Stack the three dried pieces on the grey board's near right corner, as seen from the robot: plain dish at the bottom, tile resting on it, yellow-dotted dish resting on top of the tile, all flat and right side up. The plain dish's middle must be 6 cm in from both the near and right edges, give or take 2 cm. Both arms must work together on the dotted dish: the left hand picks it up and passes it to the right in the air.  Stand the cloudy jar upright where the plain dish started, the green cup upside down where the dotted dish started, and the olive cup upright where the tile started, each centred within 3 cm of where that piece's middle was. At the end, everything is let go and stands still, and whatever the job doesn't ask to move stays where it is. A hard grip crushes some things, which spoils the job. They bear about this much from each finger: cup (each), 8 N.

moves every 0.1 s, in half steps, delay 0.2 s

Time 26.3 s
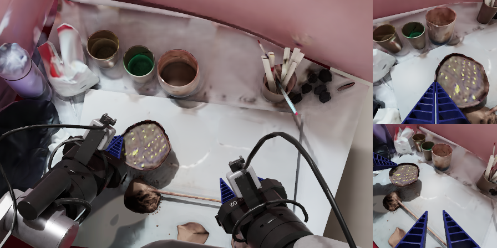C576 R522779294461565565586500552029e604702226 L475794313540565565585501447004e420721214

R502506504 L558488464
R502504500 L552490467e525502478
R502504498 L533492480e506500494
R502504498 L527494482
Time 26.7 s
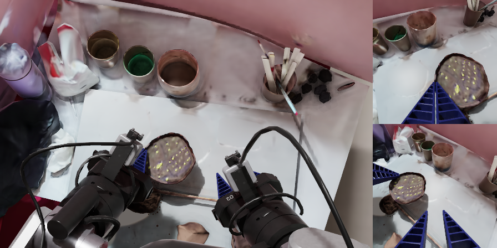C576 R521782296460564565585500552029e603703228 L486792306540564565585501447004e429723207

R502504498 L525494484
R502502498 L529494484
R502502500 L521494489e498500500
L515496489e488500505
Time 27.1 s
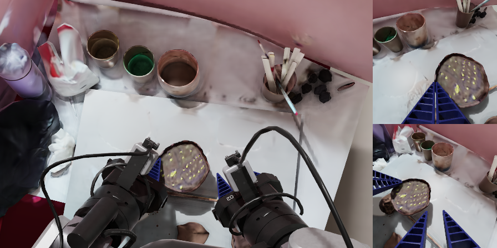C576 R521782296460564565585500552029e603703228 L492791302540564565585501447004e432723205

L514496493
L514494493500502500497
L514494493
L512496493
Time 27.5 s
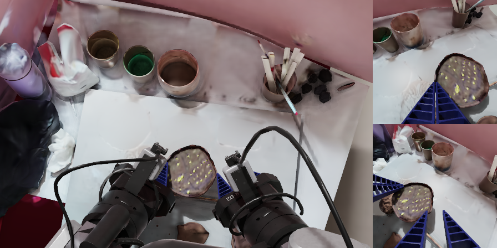C576 R522782296460564565585500552029e603703228 L496791300540565565585500447004e432723205

L510496493e488500507
L506498498e485500509
L504496502
hold
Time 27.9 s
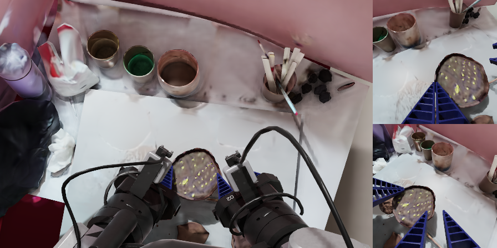C576 R522782296460564565585500552029e603703228 L498790299540565565585500447004e432723205

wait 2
R494512506
R491524513
R491524515502500502500
R495518514
